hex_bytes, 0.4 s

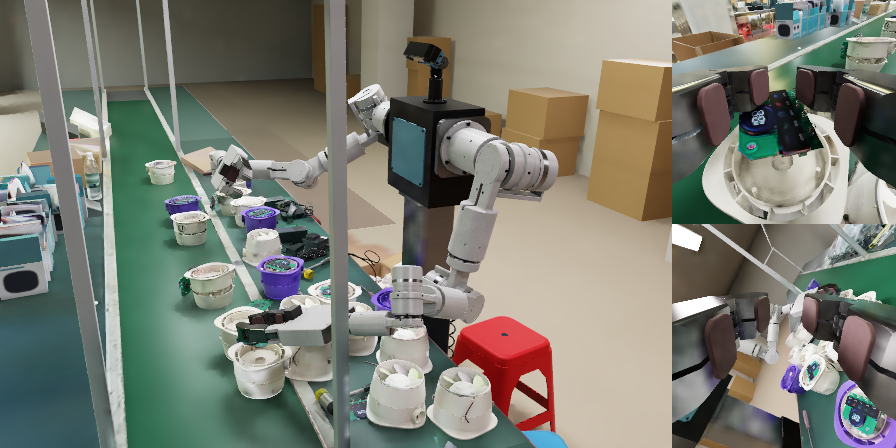R -299 546 1851, 34 0 -94, -48 86 -17, 45. L -224 757 1336, -84 28 46, 50 8 86, 31. Camera 908, 0 34 94, 100 0 0

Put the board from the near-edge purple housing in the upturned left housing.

8008008008008008008F77C67E57EB7FB801801B18
